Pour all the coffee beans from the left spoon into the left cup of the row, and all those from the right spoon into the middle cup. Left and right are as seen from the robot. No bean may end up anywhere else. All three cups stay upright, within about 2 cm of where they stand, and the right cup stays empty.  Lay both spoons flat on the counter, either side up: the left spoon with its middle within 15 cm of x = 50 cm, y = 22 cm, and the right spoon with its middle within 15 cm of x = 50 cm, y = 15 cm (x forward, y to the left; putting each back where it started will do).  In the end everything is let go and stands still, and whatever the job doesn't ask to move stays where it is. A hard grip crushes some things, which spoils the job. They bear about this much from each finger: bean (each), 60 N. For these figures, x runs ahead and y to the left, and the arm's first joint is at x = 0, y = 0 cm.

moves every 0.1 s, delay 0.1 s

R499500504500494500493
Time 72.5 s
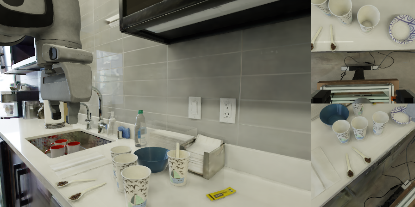C505 R451519350501600498573498432078e370460263

R497501507500488500493
R493506517500472501494
R489510526500459501500
R485520538499447502489
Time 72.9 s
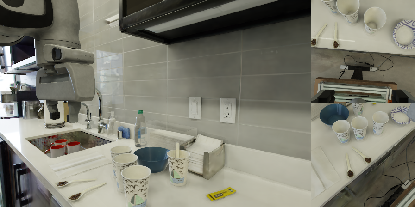C505 R449518353501600499586498449058e372459262

R484529547499440502500
R482540557498436502489
R481548563497434501500
R480554568496433500489
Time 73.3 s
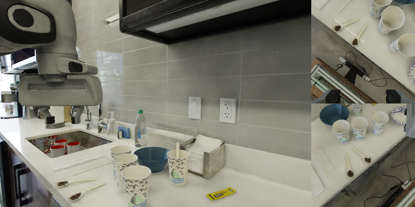C505 R442525368500600502600500510045e381456265

R479557570496433500500
R479558571496433499490
R480557573497434499500
R482556571497434499490
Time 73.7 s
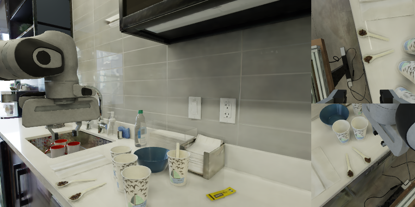C505 R433541387500600502570499571031e392452280

R483555569497434499500
R485552562497434499500
R487549556497434500505
R490542545498443500500
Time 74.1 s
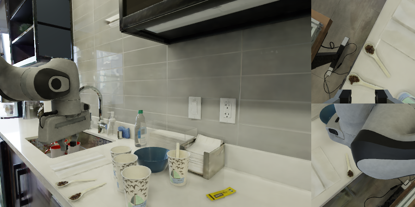C505 R427555404501600501509499600028e398452299

R492536537498451501500
R495527525499468501500
R497520517499480501500
R497512510500490501500
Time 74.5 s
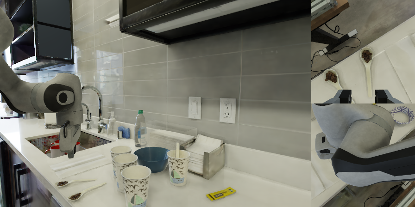C505 R425563412501600500469501595028e400454310

R497508507500495501500
R497505505500497502500
R497505505
R498505505
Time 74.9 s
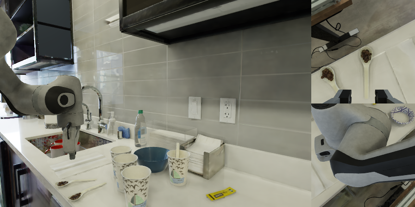C505 R425564413501600500465500594028e400455312

R498505505
R498505504
R499505504
R499504503
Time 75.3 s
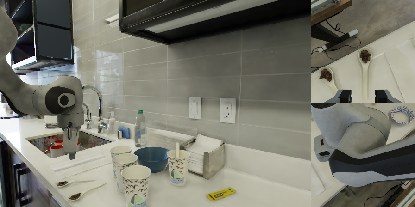C505 R425565413500600500464500593028e400455313

R500503502
hold
hold
hold
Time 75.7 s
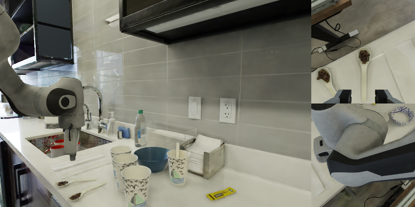C505 R425566414500600499464500593028e400455314

R500498499
R500498499
R500498499
R500499498
R500499498
R500499498
R500499498
R501510500
R502522501
R503540502
R503557502
R503562502
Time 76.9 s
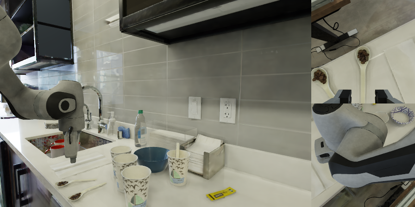C505 R425572415500600501464499593028e401457318

R503562501
R503549502
R502535502
R502521502
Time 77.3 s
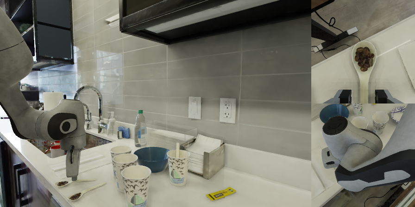C505 R425588414500600500464500593028e402461327

R502511502
R502505503
R501503503
R501503503
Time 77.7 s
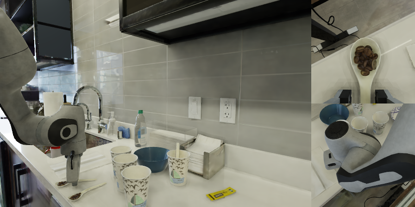C505 R425590414500600500464500593028e403462329

R501503502
R501503502
R502503502
R501503502
R501503502
R500502502500501500495
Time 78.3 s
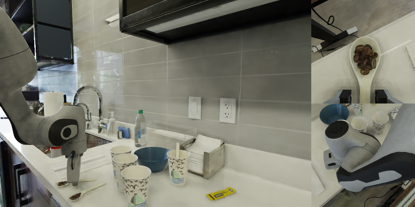C505 R426590415500600500464500593028e403462329

R500501501500501500495
R500500500500501499495
R500499500500500499495
R500499500500500499495
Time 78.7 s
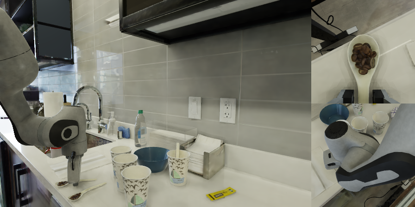C505 R426591415500600500464500593012e403463330

R500499499500500499495
R500499499500500499495
R500499499500500499495
R499499499500500500495
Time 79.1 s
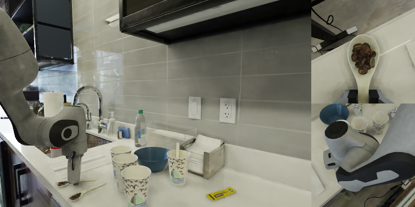C505 R426591415500600500464500593012e403463330

R499499499500500500495
R499494499500500500508
R499489499
R499476499
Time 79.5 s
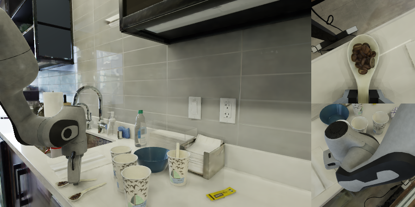C505 R426590415500600500464500593012e403462330

R499463498
R499446497
R499434494
R499427492
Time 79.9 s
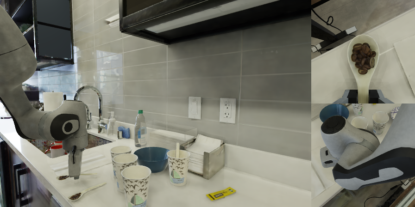C505 R426581417499600501464499593012e402460325

R499426490
R504435490498502499500
R510445491498503499500
R525462496498506498500
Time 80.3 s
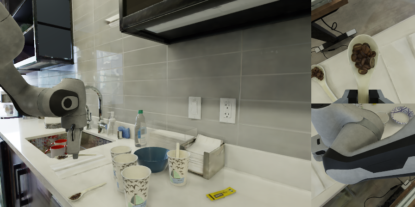C505 R426562417499600502465498594012e401456316

R539476499498509499500
R556488504497512499500
R568494507497515499500
R577499513497517499500
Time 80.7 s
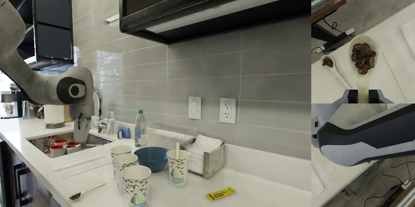C505 R439555418500600503475497597012e403456315

R581502518497519498500
R580502521497519495500
R578501522497519491500
R568498520497517488500
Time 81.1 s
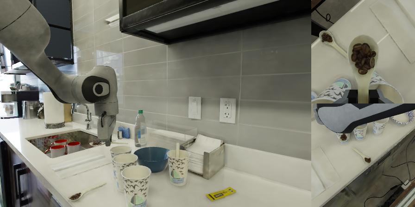C505 R463555422505600503494497600012e408459322

R559495518497515486500
R544495514497511487500
R532495510497508489500
R519496506497505493500
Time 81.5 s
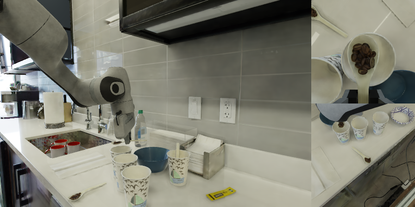C505 R477555427517599500507499600012e412464329

R511497503498503496500
R506497500498502498500
R504497499498501498500
R504497498498501498500
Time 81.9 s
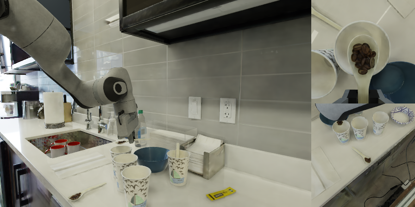C505 R479555428519598500509498600012e413465330

R504497498
R503498498
R502498499
hold
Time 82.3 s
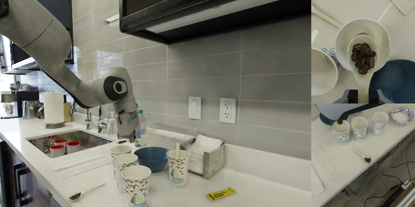C505 R480554427521598498509500600012e412465331

hold
hold
hold
hold
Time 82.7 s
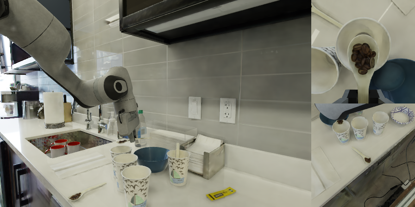C505 R480554428521598498510500600012e412465331

hold
hold
R500500500500500497500
R501501500499500493500
R501502501499500484500
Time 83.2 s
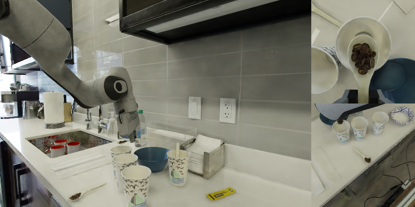C505 R481554427523597497510501600012e412465331

R501504501499500477500
R498506501499499473500
R495508500499498471500
R491505499499498471500
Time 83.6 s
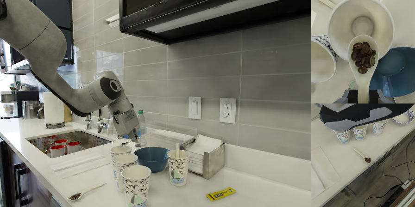C505 R482553428550586493511502599012e408465332

R490502498499498471500
R486498498499498471500
R484494497498499471500
R482493496497500472500
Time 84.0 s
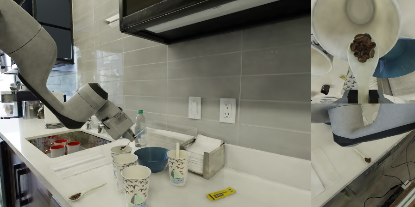C505 R480551429577564493510500600012e403465334

R481494496497500472500
R484498495497500478500
R488502495498500484500
R494506493498500492500
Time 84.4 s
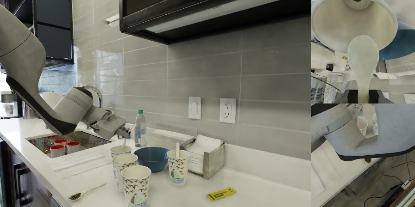C505 R474547430591540492510499600012e397466336

R499507492498500497500
R501508492
R501507492
R500508492
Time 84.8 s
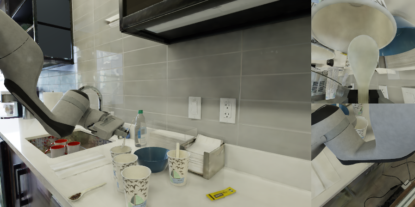C505 R474547430593537491510499600012e396467337

R499508493
R499508493
R499506495
R499503497
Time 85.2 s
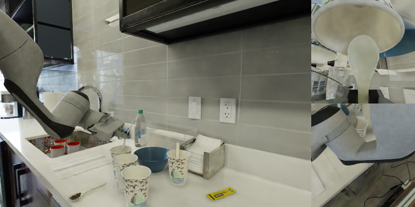C505 R474549429592537490510500599012e396467337

hold
hold
hold
hold
hold
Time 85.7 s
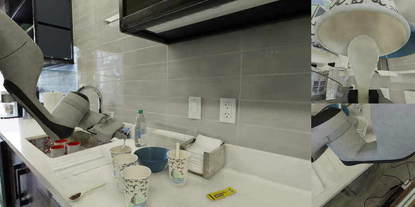C505 R474550428592537490510501599012e396467337

hold
hold
hold
R502491499501500504500
R505484498501500508500
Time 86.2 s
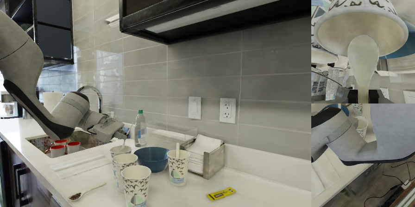C505 R474549429592538491510500600012e397466336

R508480497502499520500
R510479495502498531500
R503488494501494540500
R495496493501490544500
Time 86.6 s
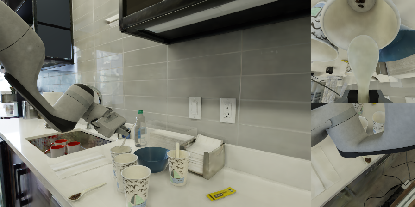C505 R477545428581559494508500600012e400463331

R476509493499484546500
R461520492498479546500
R443528492494474546500
R433530492492471545500
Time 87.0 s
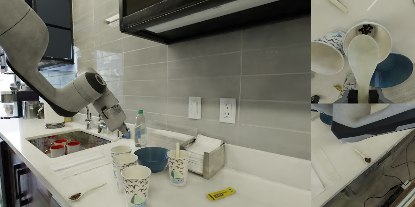C505 R470548427544589504490501599012e404459323

R425527492490470540500
R421524491489469535500
R422516490491471525500
R425509490493472516500
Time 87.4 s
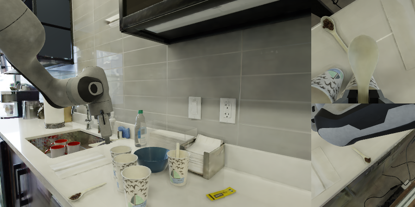C505 R449556425509600502460501592012e404458321

R435509490496477510500
R444512489497480507500
R460526490498486505500
R473539492499491504500
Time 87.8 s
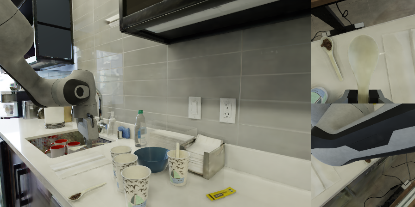C505 R433559423504600500442502581012e402458320

R485553495500495504500
R492563498500497504500
R495568502499498504500
R496569505499498504500
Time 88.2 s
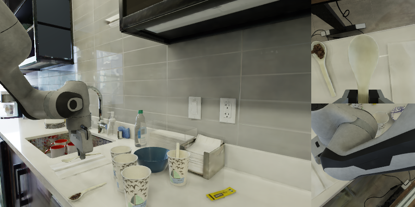C505 R430573420503600501439501579012e402459323

R497559507499499504500
R497548508499499504500
R497533507499499504500
R498521507500499503500
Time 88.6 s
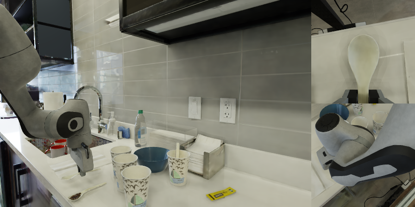C505 R430587420503600500439502579012e403463331

R498512508500499503500
R498508508500499503500
R497507507500499503500
R497508507500499503500
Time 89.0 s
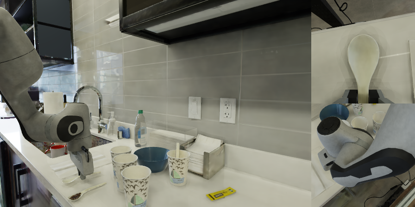C505 R430588420503600500439502579012e404464332

R497508507500499503518
R498508507500500503518
R500507506499500502511
R501506504
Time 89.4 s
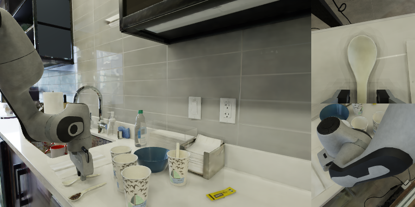C505 R429589422501600500438500579029e404465333

R501503502
hold
R499498499
R499497498
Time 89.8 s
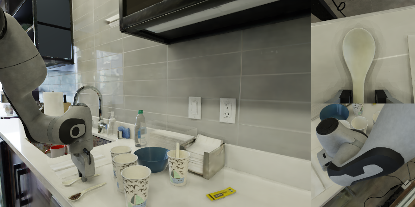C505 R429591423500600500438500579027e405466335

R499497497
R499485497
R499474497
R501457495500499500500
R502444492501498500500
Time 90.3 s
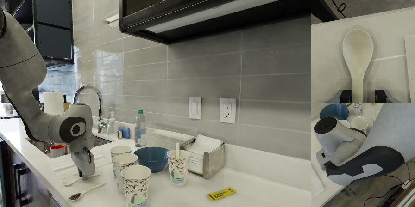C505 R429588423500600499438501579027e404464333

R509437480501494500500
R515436469501490500500
R522448455501487499500
R525461445501485499500
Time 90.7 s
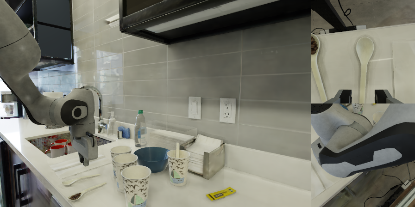C505 R433571420499600500432499573027e404459323

R525478441500485499500
R524489441500486498500
R518495451500490498500
R513498461500493498500
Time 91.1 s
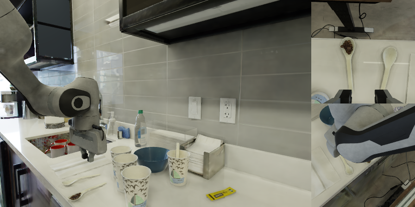C505 R442566407498600499422499563027e403455313

R506498474501496497500
R502497484501498497500
R500497489501499497500
R500497491501499497500
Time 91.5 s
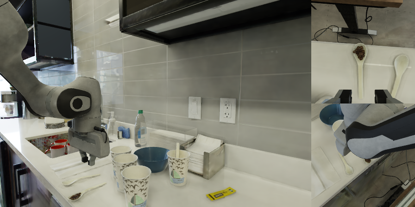C505 R443566403497600499421499561027e403454309

R500497491501499497500
R500497491501499497500
R501497491501499497500
R500497493
R500498496
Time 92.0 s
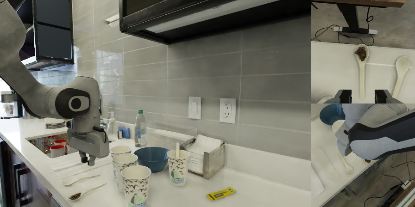C505 R443566401499600500420500560027e403454308

hold
hold
R500501502
R500502502
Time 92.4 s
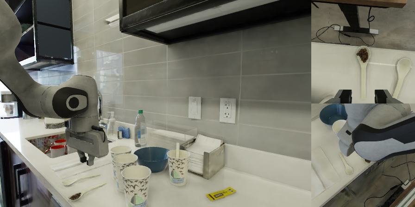C505 R443565400500600500420500560027e402453306

R501502502
R501502502
R501502502
R501502502
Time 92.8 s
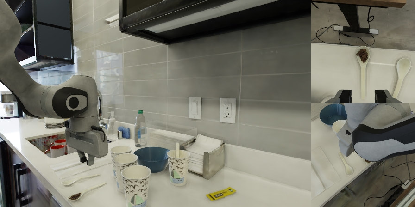C505 R443565400500600500420500560027e402453306

R501502502
R501502502
R501513502
R501525502
R501543502
R500557501
R500561501
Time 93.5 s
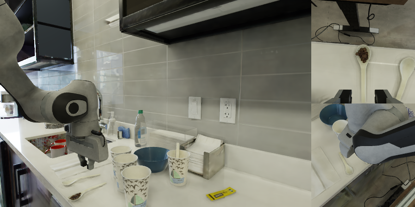C505 R443572400501600501420500560027e404455311

R500559502
R500545503
R499533504
R499519504
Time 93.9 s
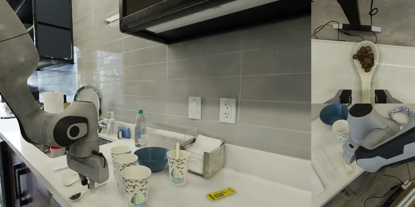C505 R444588399502600499420502560027e406458320

R498510505
R498504505
R498501505
R499501505
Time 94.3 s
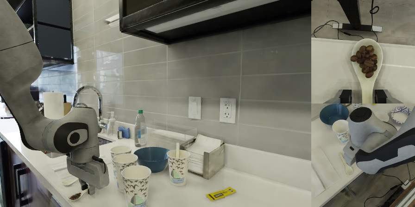C505 R443590399502600499420502560027e407459322

R499501505
R499501505
R500502503
R501502502
R502502500
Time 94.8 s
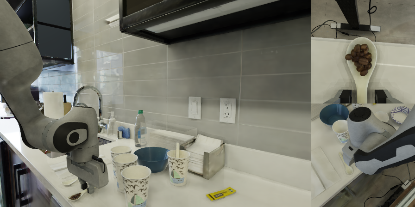C505 R443590400500600500421500561027e407459323

R502502500500500500495
R501501500500500500495
R500500500500500500495
R499499500500500500495
